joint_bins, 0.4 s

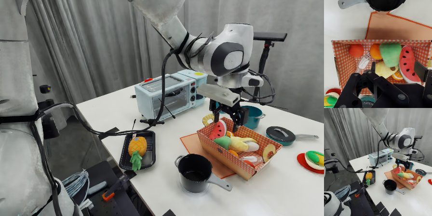R joints -8 16 3 -118 -1 133 -2, 580 -51 166, -3 0 -100, 4 100 0, 79. Camera 111 -339 557, 48 72 -50, 80 -59 -9

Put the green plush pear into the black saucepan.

127 141 128 126 129 144 128 228
